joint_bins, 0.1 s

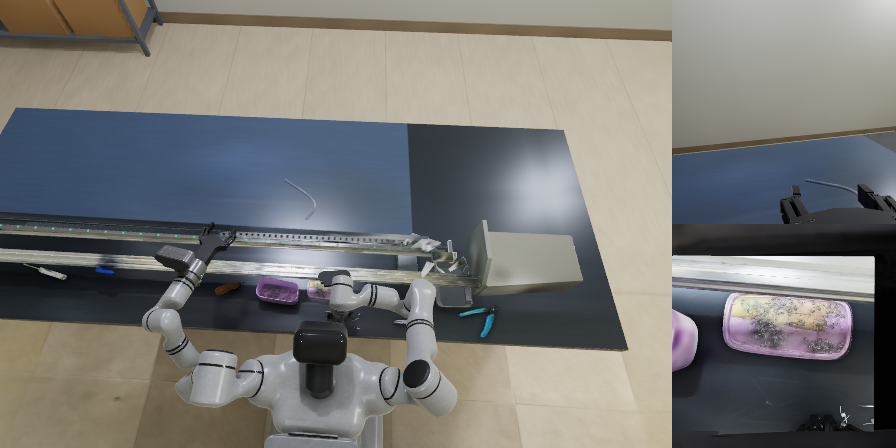R joints 65 109 -128 -96 -121 -101 259, 232 -35 9, 0 1 -100, 9 -100 -1, 9. L joints -3 -111 38 120 109 78 -154, 427 337 269, 93 -23 -27, -24 -97 2, 66. Camera -95 -34 1325, 47 2 -88, 5 -100 0

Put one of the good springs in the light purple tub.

129 129 127 130 128 128 128 0 128 128 128 128 128 128 128 255
